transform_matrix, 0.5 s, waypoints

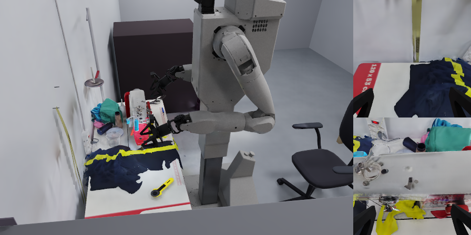R 363 -250 286, 77 0 -64, -1 -100 -1, 89. L 447 252 303, 93 3 -36, 2 -100 -2, 89. Base. Camera 444 1341 1170, -13 -82 -56, -99 15 0
right matrix: 0.637 -0.012 0.771 0.363 -0.012 -1.000 -0.005 -0.250 0.771 -0.007 -0.637 0.286; gripper: 0.089
left matrix: 0.360 0.022 0.933 0.447 -0.013 -1.000 0.028 0.252 0.933 -0.022 -0.360 0.303; gripper: 0.089
base: 0.000 0.000 0.000

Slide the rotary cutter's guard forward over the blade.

base: 0.025 -0.004 0.011
